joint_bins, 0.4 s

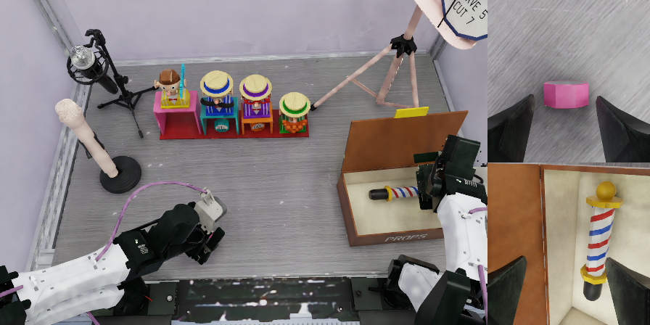R joints -21 57 35 -29 8 66, 252 -392 109, 52 -35 -78, -85 -11 -52, 77. L joints -54 46 11 -9 -6 -4, 145 134 33, 50 -52 -70, -73 -68 -1, 59. Camera -167 13 957, 49 3 -87, -2 -100 -4

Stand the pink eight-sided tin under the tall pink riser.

128 128 128 128 128 128 228 128 132 122 139 129 129 177
